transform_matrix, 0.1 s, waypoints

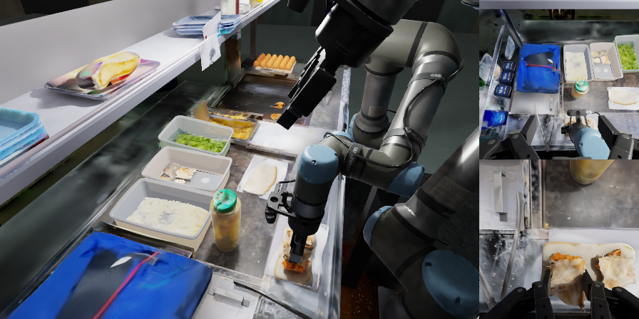R 323 266 87, 6 0 -100, 3 -100 0, 48. L 375 332 526, 49 -1 -87, 0 -100 2, 88. Camera 321 747 740, 25 -76 -60, -95 -31 0
right matrix: 0.998 0.028 0.056 0.323 0.028 -1.000 0.000 0.266 0.056 0.001 -0.998 0.087; gripper: 0.048
left matrix: 0.874 0.005 0.485 0.375 0.013 -1.000 -0.014 0.332 0.485 0.018 -0.874 0.526; gripper: 0.088

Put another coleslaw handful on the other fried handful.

right matrix: 0.998 0.021 0.054 0.322 0.021 -1.000 -0.002 0.267 0.054 0.003 -0.999 0.084; gripper: 0.030
